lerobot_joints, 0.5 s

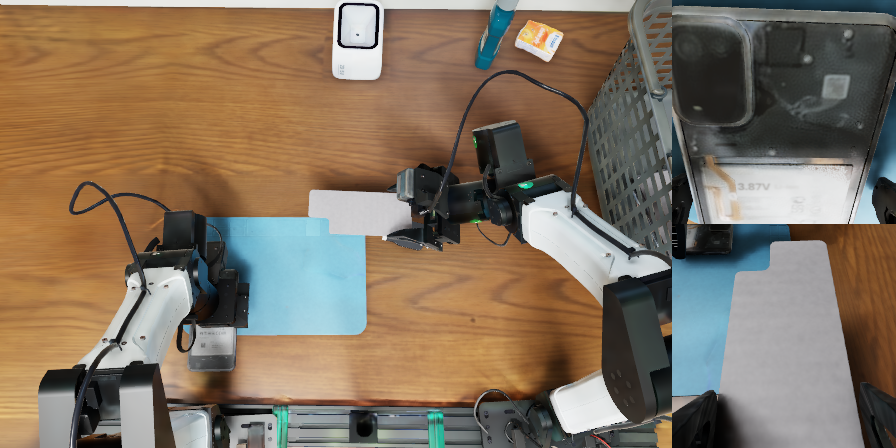R joints 12 98 52 -17 -52 -60, 314 -43 111, 11 83 -55, 99 -9 5, 68. L joints 1 84 36 -44 2 3, 191 248 18, -4 -4 -100, -4 -100 4, 84. Camera 41 60 919, 31 -1 -95, -5 -100 0
{"right_j1.pos": 12.5, "right_j2.pos": 97.8, "right_j3.pos": 52.5, "right_j4.pos": -17.3, "right_j5.pos": -52.1, "right_j6.pos": -59.6, "right_grip.pos": 70, "left_j1.pos": 1.0, "left_j2.pos": 84.2, "left_j3.pos": 35.7, "left_j4.pos": -43.8, "left_j5.pos": 2.4, "left_j6.pos": 2.6, "left_grip.pos": 86}

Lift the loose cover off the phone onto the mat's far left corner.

{"right_j1.pos": 25.3, "right_j2.pos": 105.5, "right_j3.pos": 54.7, "right_j4.pos": -3.7, "right_j5.pos": -44.9, "right_j6.pos": -42.3, "right_grip.pos": 59, "left_j1.pos": 1.4, "left_j2.pos": 73.7, "left_j3.pos": 35.7, "left_j4.pos": -43.9, "left_j5.pos": 0.6, "left_j6.pos": 4.6, "left_grip.pos": 85}
